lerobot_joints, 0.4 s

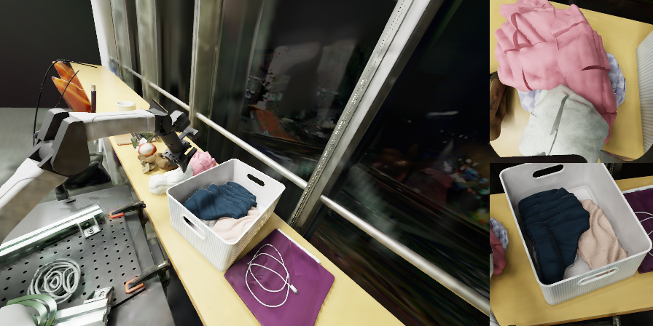R joints 26 140 137 -55 1 2, 506 244 118, 48 21 -85, 40 -92 0, 63. Camera 300 -398 566, 59 65 -49, 80 -56 21
{"j1.pos": 25.9, "j2.pos": 139.9, "j3.pos": 136.7, "j4.pos": -54.9, "j5.pos": 1.0, "j6.pos": 1.9, "grip.pos": 85}

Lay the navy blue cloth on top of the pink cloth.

{"j1.pos": 18.5, "j2.pos": 130.5, "j3.pos": 137.0, "j4.pos": -56.9, "j5.pos": -3.1, "j6.pos": -4.0, "grip.pos": 84}
